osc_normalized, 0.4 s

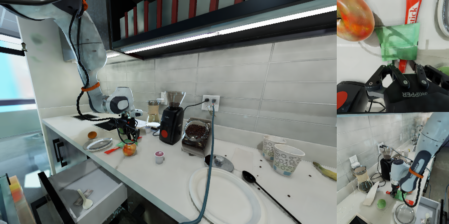R 541 114 11, 14 -1 -99, 0 100 -1, 52. Camera 91 -410 355, 85 48 -21, 50 -86 4

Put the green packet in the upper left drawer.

[-0.067, -0.005, 0.000, -0.006, 0.000, 0.023, -0.19]
